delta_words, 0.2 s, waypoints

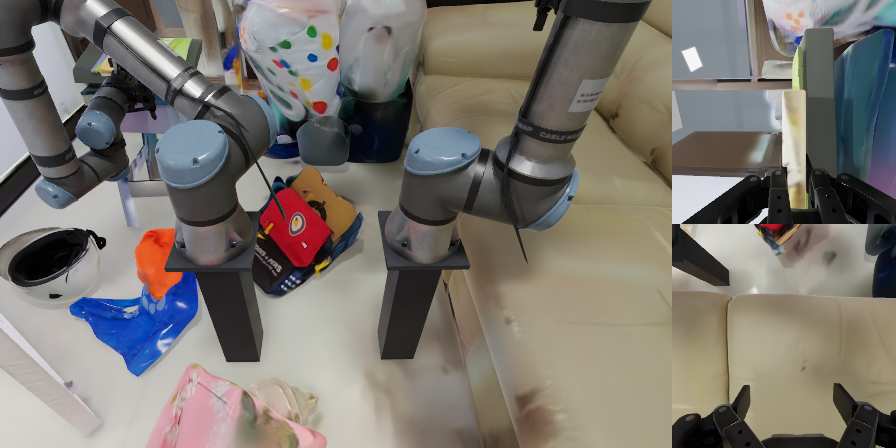R 491 288 944, 0 100 0, -3 0 100, 88. L -566 435 1082, -9 -8 99, -1 100 8, 19. Camera 589, 1 69 73, 100 -2 0

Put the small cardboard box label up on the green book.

R right 0 tipaway 0 open 1 L right 1 near 2 open 23
